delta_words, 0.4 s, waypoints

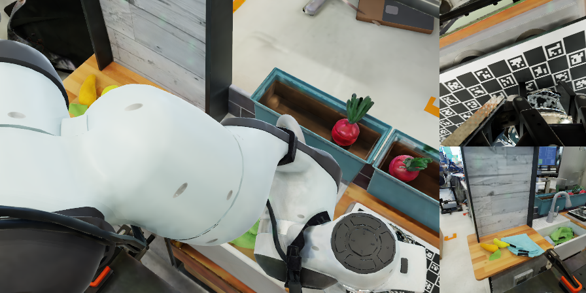R 248 812 232, 26 95 17, -54 0 84, 37. Camera 876, 0 85 53, 100 0 0

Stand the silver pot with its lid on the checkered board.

R left 4 down 2 near 1 tipleft 1 open 23
